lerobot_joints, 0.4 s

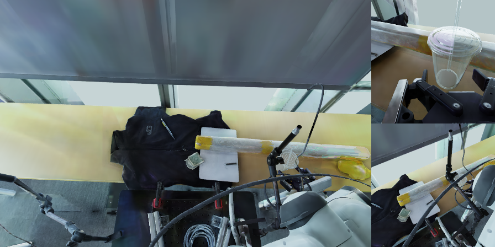R joints -61 66 -3 -86 85 109 29, 476 -465 58, 86 36 -37, 39 -92 0, 87. Camera 145 13 1029, 50 3 -87, 6 -100 0
{"j1.pos": -61.2, "j2.pos": 66.4, "j3.pos": -2.7, "j4.pos": -86.1, "j5.pos": 85.3, "j6.pos": 108.6, "j7.pos": 29.1, "grip.pos": 100}

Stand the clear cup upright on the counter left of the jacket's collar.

{"j1.pos": -58.4, "j2.pos": 68.3, "j3.pos": -1.7, "j4.pos": -83.6, "j5.pos": 86.8, "j6.pos": 112.4, "j7.pos": 30.3, "grip.pos": 100}
